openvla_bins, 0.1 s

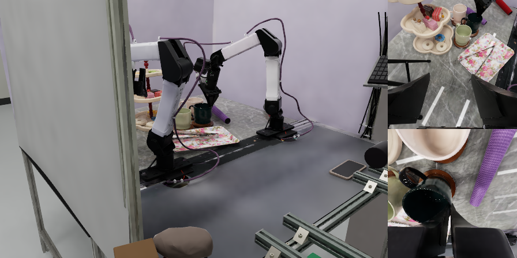R 78 -119 1646, -18 75 64, 88 -18 44, 5. L -227 -147 1299, 37 1 93, 92 14 -37, 85. Camera 583, 0 -93 -36

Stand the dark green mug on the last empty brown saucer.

129 130 129 128 128 128 0 128 128 128 128 128 128 252
